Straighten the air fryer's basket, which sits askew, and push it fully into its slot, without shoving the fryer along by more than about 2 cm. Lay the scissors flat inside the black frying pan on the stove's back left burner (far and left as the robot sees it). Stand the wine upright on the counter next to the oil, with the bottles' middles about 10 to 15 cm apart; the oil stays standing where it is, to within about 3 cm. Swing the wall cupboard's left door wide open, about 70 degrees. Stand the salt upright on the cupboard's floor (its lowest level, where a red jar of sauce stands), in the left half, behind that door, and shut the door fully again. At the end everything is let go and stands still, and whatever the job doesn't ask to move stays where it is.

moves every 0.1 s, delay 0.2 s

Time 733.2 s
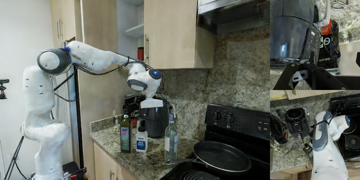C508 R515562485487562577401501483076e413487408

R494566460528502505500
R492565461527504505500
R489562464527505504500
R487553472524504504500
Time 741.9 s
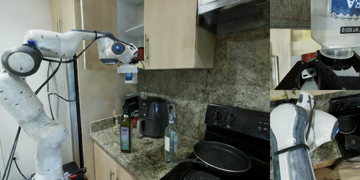C508 R491475516519517597402500520054e387486385

R487416546504507499490
R495420550504507499490
R501425552504507499490
R509437554504507500490
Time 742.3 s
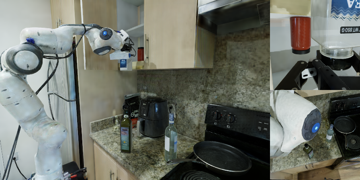C508 R482450524527511596404501527054e386485390

R514447554503506500490
R520464550502504500490
R523476546
R524486535
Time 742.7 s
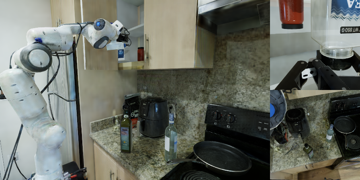C508 R479433535533508594406500533054e389484399

R522492526
R518494519
R515496515
R512497513
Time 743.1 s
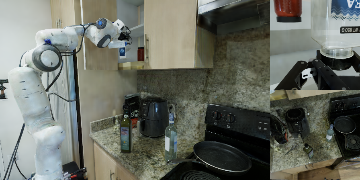C508 R482431541534507594406500535054e393484406

R510498512
R507497510
R503496506
R500495502
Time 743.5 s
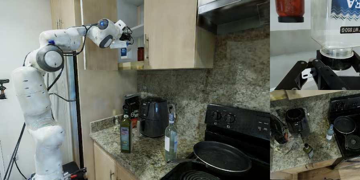C508 R485431544535507593406500535054e395484408

R497496499
R496498497
R497501497
R498503498
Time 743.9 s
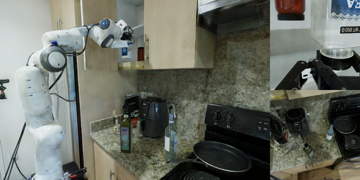C508 R485429544534507594406500535054e397484410

R498503498
R499503498
R499503498
R499503497
R499503497
R499503497
R499502498
R499502498
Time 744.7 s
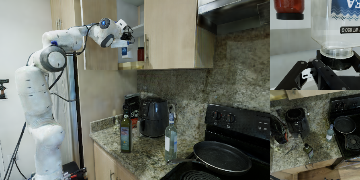C508 R485430544534507594406500534054e397484410

hold
hold
hold
hold
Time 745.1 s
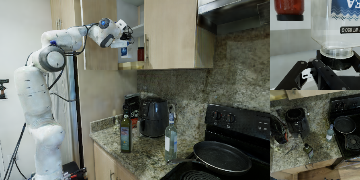C508 R484430544534508594406500534054e396484410

hold
R505499511
R508500521
R513501534
R517500546
R519498554
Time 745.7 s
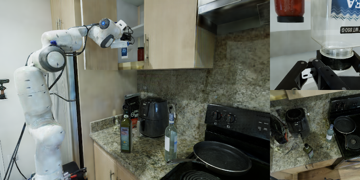C508 R485432546534509593406500535054e398485412

R521496558503500499490
R521494559504500499490
R521493559505500499490
R520494557505500499490
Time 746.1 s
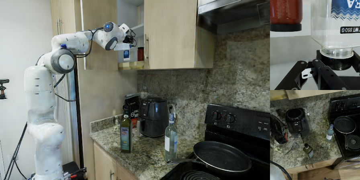C508 R490435558534511593406500534054e405487421

R519496555505500499490
R516499547504500499490
R513503539503500499490
R508503528
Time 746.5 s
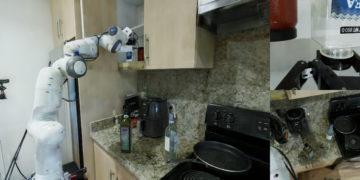C508 R495436571535509593406500535054e412493433

R505503520
R502503515
R501503512
R500503511
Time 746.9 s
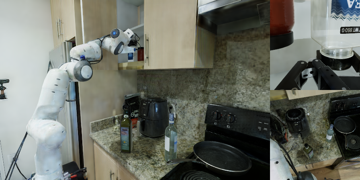C508 R497436575535507593406500535054e416497439

R500503510
R500503509
R500503507
R501503504
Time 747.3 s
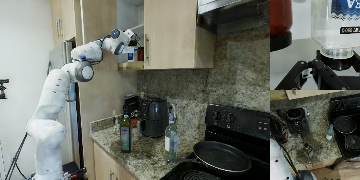C508 R497436577535507593406500535054e417498440

R501503502
R501503501
R501503500
R500503499
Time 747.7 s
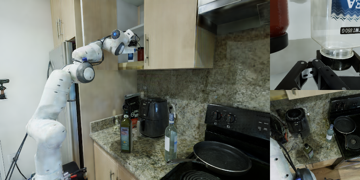C508 R497436578535507594406500535054e418499442

R500503499
R500503499
R500503499
R500503499
R500503499
R500503499
R500503499500500500523
R500502499500500500523
R500502499500500500523
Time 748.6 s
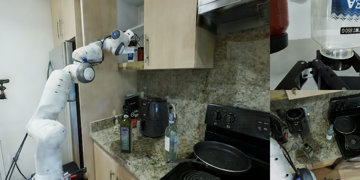C508 R497436578535507594406500535054e418499442

R500500499500500500516
R497496489500500499507
R493493481
R487492463
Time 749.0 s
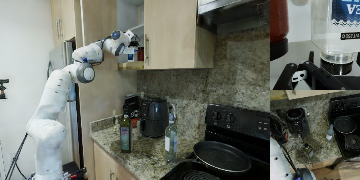C508 R497437578535508594406500535077e417498440

R481491448
R474496431497502501500
R467503419492505502500
R462515415485508505500
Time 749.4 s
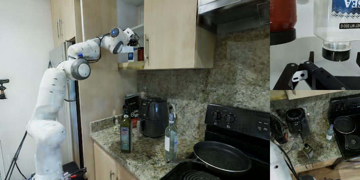C508 R495434567535508593406499535077e411492431

R459527414479511508500
R457537414476514511460
R455541416476516513460
R449541422480517512460
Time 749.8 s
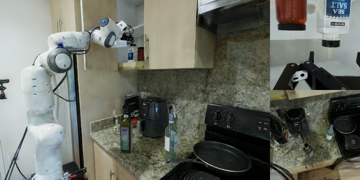C508 R485436544542525587410500544075e396485411

R445540428483517511460
R440538436488516507460
R436536441492515505460
R433534446497514501464
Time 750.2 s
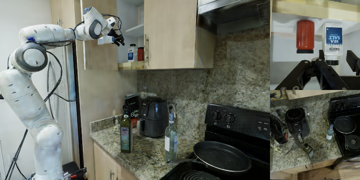C508 R470447522550547572418499557036e379486395

R430533449500513499474
R427532452502513496483
R425531455504512494493
R424530459506512492500
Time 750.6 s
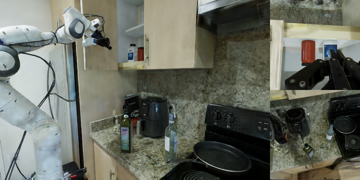C508 R449456508557550565425498567000e360494381

R423529463507511490500
R423528470507511489500
R423527476507511489500
R430526487507510489500
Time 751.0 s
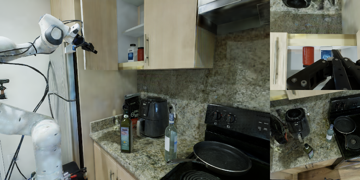C508 R424465498565543563431498573000e342510370

R436524496506509491500
R447522510505508492500
R456520523504507494500
R467518540504506494500
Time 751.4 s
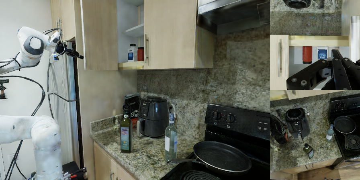C508 R403474495573534559437499578000e330526366

R474518553503505495500
R485515562504504494500
R491510567505503493500
R498505564505501494500
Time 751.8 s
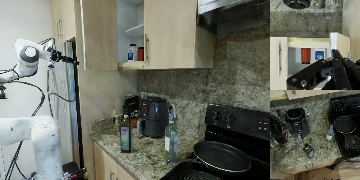C508 R396483505578530555443501582000e324532372

R503503559505500495500
R507499545504498496500
R509496533503497497500
R503494524502496499500
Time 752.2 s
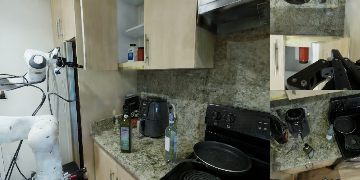C508 R400488518583522551447501585000e319533383

R497494519502495500500
R492494518502495500500
R490494517502495500500
R490494516501495500500
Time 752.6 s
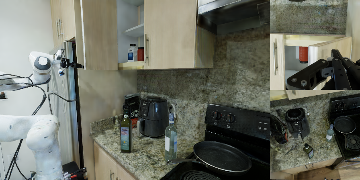C508 R403488520583521551448501585000e319533387

R490494516501495499500
R491496515501496500500
R493497512500497500500
R496497508
